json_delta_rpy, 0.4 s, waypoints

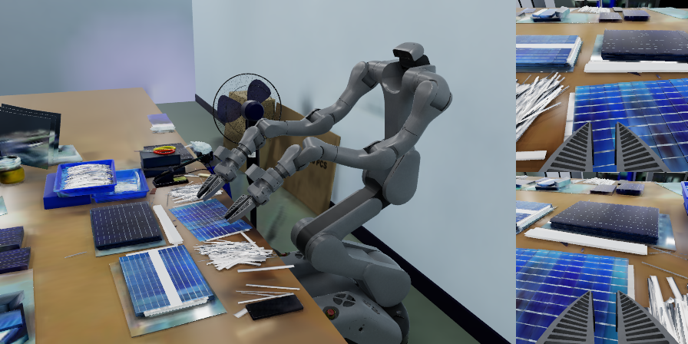R 566 -107 42, 76 28 -59, 34 -94 0, 30. L 520 122 41, 81 6 -59, 8 -100 0, 30. Base. Camera 978 1706 820, -32 -88 -34, -94 34 0

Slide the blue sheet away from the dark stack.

{"right": {"position": {"x": -1.4, "y": 3.9, "z": -6.8}, "rotation": {"roll": 0.1, "pitch": 0.4, "yaw": 0.6}}, "left": {"position": {"x": 1.3, "y": 1.7, "z": -3.5}, "rotation": {"roll": 0.1, "pitch": -0.1, "yaw": 0.3}}, "base": {"forward": -0.1, "left": -0.2, "turn_left": 0.0}}
